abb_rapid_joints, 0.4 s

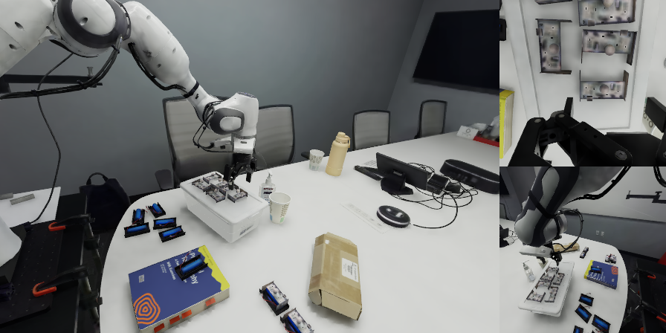R joints 21 50 -17 -88 17 136 71, 693 90 176, -1 0 -100, 96 28 -1, 88. Camera 293 -611 664, 47 76 -45, 87 -49 8
MoveAbsJ [21.5,50.4,-17.1,-88.3,17.1,136.3,70.6], vmax, fine, tool0;
g_MoveTo 88.2;

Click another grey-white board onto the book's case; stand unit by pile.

MoveAbsJ [20.9,54.3,-16.4,-85.7,17.9,137.5,70.3], vmax, fine, tool0;
